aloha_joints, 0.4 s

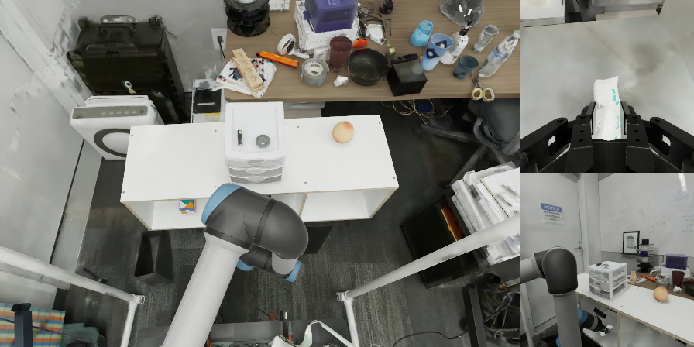R joints -203 -13 103 -219 -78 -14, 667 -84 38, 65 -6 -76, -8 -100 1, 27. Camera 158 -86 1303, 45 0 -89, -1 -100 0
[-3.542, -0.228, 1.792, -3.825, -1.365, -0.246, 0.32]

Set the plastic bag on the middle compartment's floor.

[-3.534, -0.189, 1.737, -3.830, -1.369, -0.222, 0.00]
